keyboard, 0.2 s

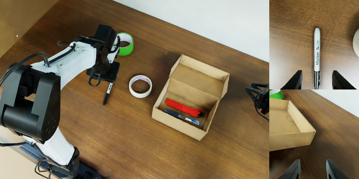R 412 709 382, -55 37 75, 83 14 54, 33. L -100 723 438, 7 97 23, 97 -1 -25, 36. Camera 811, 0 88 47, 100 0 0

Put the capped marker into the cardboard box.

L> d3 f24 w13 x1
